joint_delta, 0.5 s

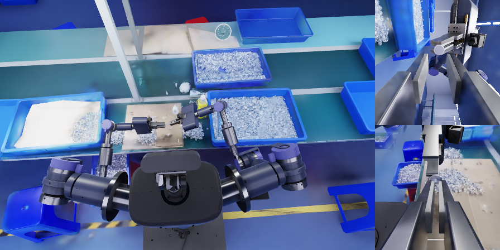R joints 123 -91 -90 -86 57 91 -57, 427 30 193, 0 86 -50, 100 0 0, 4. L joints 71 98 -99 -90 -78 84 -18, 421 85 190, -1 -100 -2, -1 -2 100, 20. Camera -189 -37 1286, 48 -2 -88, -6 -100 -1

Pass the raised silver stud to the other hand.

R499499501501501499499496 L500496506504490492503499
